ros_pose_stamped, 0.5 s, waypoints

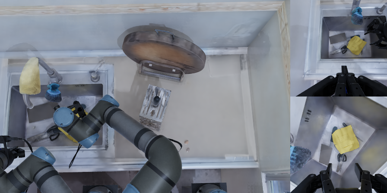R 374 415 60, 11 20 -97, -85 -49 -20, 59. L 233 569 227, 34 0 -94, 0 -100 0, 0. Camera 109 41 1594, 24 0 -97, -2 -100 0
right_pose: {position: {x: 0.3744, y: 0.4145, z: 0.0604}, orientation: {x: -0.862, y: 0.494, z: 0.001, w: 0.114}}
right_gripper: {position: 0.0595}
left_pose: {position: {x: 0.2329, y: 0.5689, z: 0.2273}, orientation: {x: 0.985, y: 0.002, z: 0.173, w: 0.000}}
left_gripper: {position: 0.0000}

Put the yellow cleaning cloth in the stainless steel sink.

right_pose: {position: {x: 0.3729, y: 0.4144, z: 0.1392}, orientation: {x: -0.863, y: 0.489, z: 0.002, w: 0.123}}
right_gripper: {position: 0.0598}
left_pose: {position: {x: 0.2329, y: 0.5689, z: 0.2272}, orientation: {x: 0.985, y: 0.003, z: 0.172, w: 0.000}}
